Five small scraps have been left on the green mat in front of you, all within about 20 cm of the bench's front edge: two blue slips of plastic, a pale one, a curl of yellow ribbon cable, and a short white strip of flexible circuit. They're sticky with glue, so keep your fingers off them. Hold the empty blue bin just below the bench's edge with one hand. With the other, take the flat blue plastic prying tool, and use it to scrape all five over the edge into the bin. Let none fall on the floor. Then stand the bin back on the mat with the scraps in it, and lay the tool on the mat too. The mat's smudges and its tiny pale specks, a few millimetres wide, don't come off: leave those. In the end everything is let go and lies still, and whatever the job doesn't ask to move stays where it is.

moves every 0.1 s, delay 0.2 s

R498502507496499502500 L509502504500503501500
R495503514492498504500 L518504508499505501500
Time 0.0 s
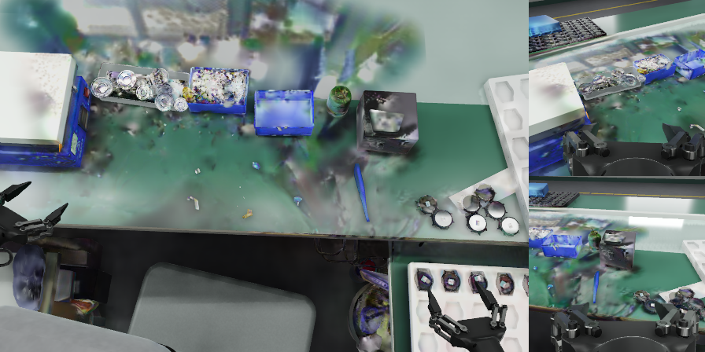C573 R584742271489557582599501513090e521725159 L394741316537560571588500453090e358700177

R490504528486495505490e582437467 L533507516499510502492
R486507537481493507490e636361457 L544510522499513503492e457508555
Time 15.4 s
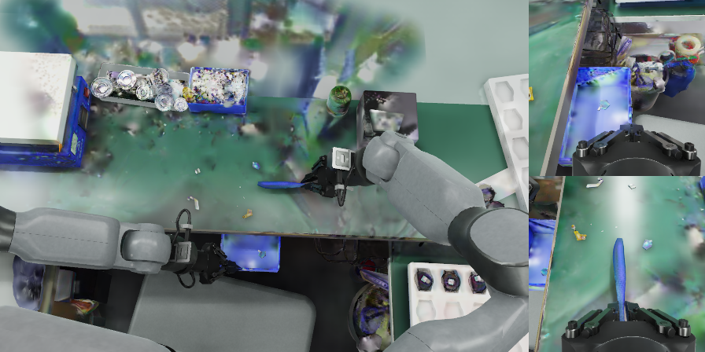C573 R518790337455589510505492600011e575660267 L484812287563578499499500400003e363707293

R472504540e468521525 L499501498
R483512521 L499501498
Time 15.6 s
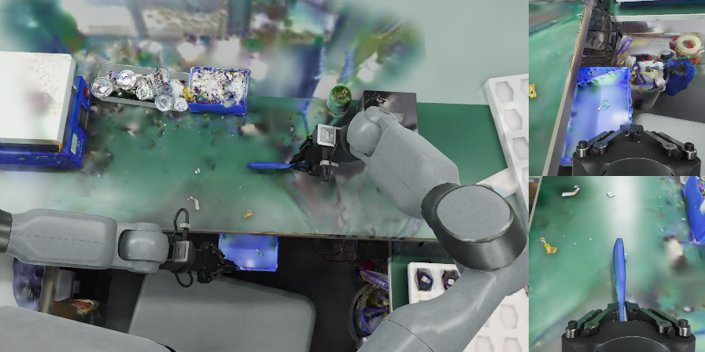C573 R512790349455589510504491600011e567663275 L484811287563578499499500400003e362707292

R490518510 L499501498
R496516500
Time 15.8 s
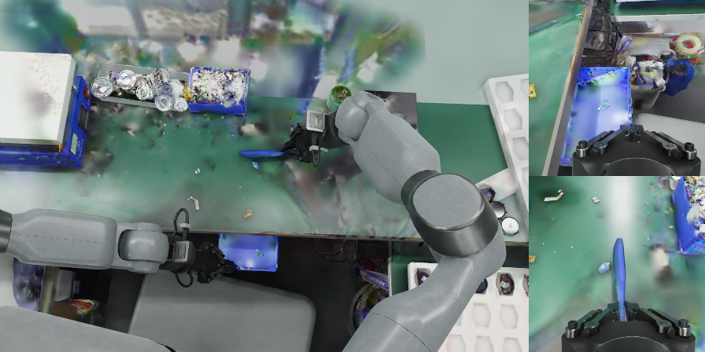C573 R508792356455589510504491600011e562667279 L484811287563578499499500400003e362707292

R497509498
R497503493500499499490
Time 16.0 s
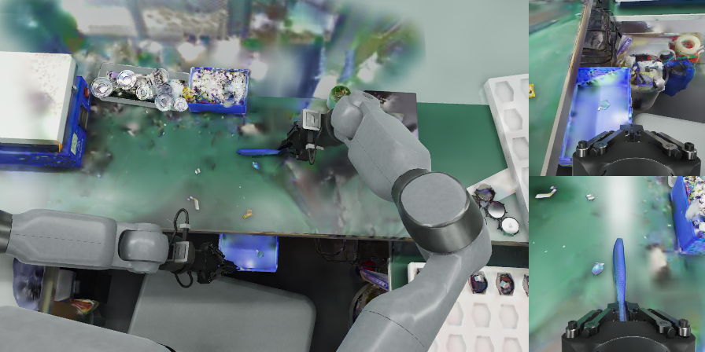C573 R507795357455589510504491600011e560670280 L484811287563578499498500400003e362707292

R497502486
R496501477
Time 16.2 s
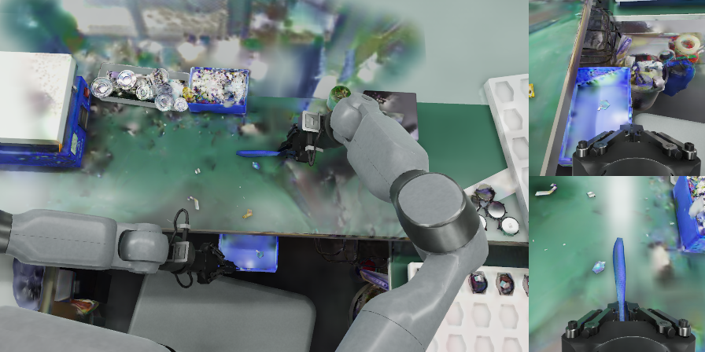C573 R507796356455589510504491600011e559671280 L484812287563578499498500400003e362707292

R498501472499499499490
R499501471
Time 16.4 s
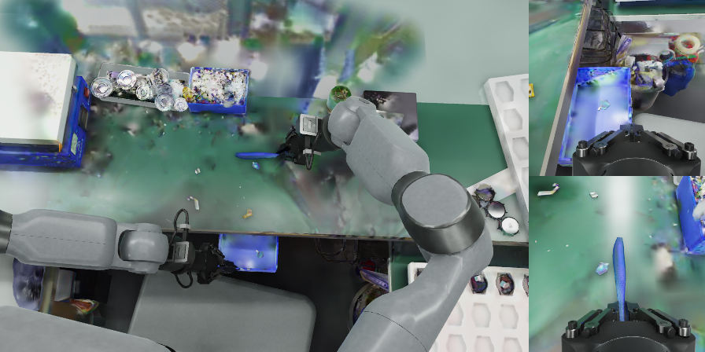C573 R506796354455589510503490599011e561669279 L484812287563578499498500400003e362707292

R500501471499500499490
R500501472
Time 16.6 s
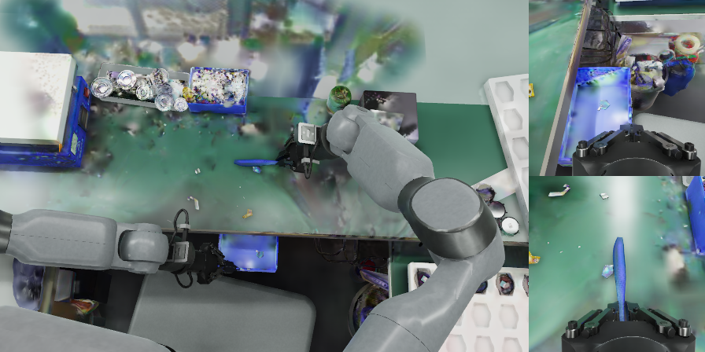C573 R505796349456589510503490599011e564668277 L484812287563578499498500400003e362707292

R500501471
R500501471499499499490
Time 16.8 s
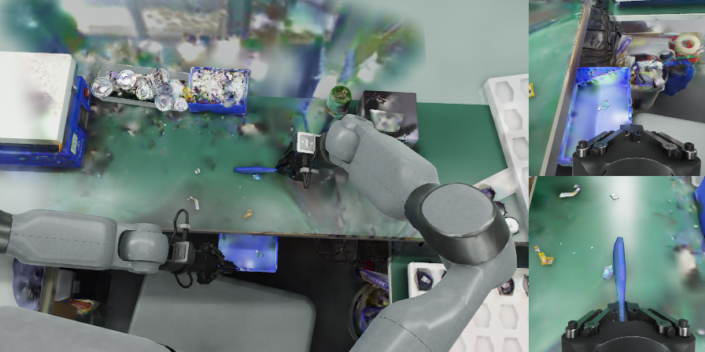C573 R505796344456589511504490599011e567666275 L484812287563578499498500400003e362707292

R500501472
R499501472
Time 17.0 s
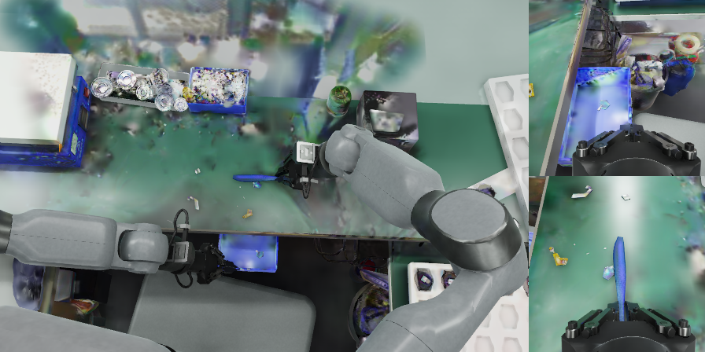C573 R505796339457590510503490599011e569665273 L484812287563578499498500400003e362707292

R500501472499500499490
R500501471
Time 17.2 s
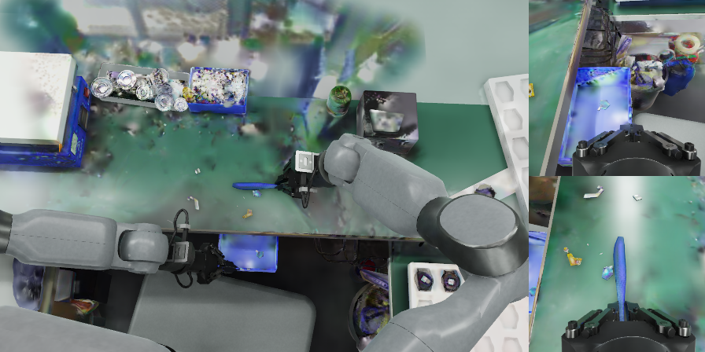C573 R505796334457590510503490599011e571664271 L484812287563578499498500400003e362707292

R499501471e513500485
R500501472499500499490e512501485
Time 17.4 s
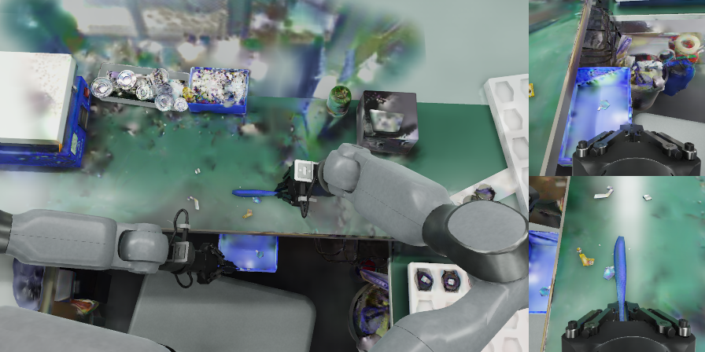C573 R505796330458590510503490599011e573663269 L484812287563578499498500400003e362707292

R498501472
R497501472
